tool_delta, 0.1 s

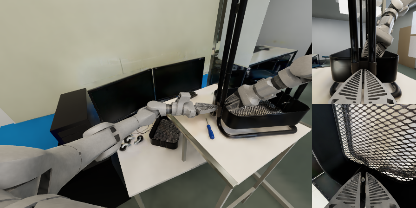R 326 442 547, -49 76 43, 2 51 -86, 12. L 281 443 551, 100 7 2, 2 0 -100, 3. Base. Head 13 36. Camera 548, -5 58 82, 100 9 0

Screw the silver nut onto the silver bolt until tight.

R499500500512500495501 L500500500500500500501 B500500500 E500500
